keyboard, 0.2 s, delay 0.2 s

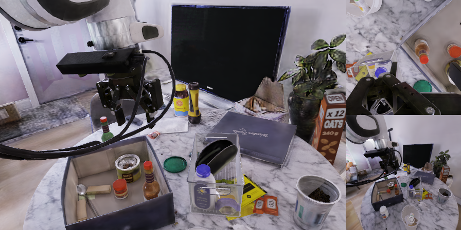R -96 258 453, 8 100 -5, -91 10 39, 75. Camera 589, -3 47 88, 100 6 0

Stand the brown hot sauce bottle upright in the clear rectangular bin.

> a1 f21 w8 q3 j1 x5
